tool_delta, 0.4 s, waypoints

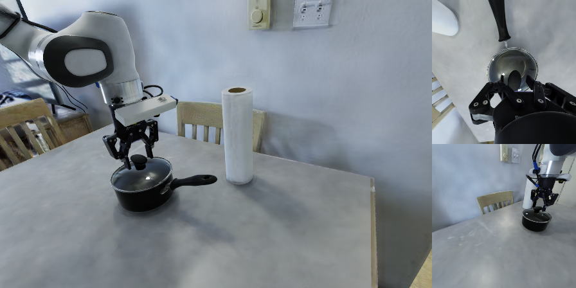R -230 308 522, -2 100 1, -66 0 -75, 64. Camera 434, -3 46 89, 100 7 0

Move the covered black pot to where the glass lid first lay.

R614458481485450476499
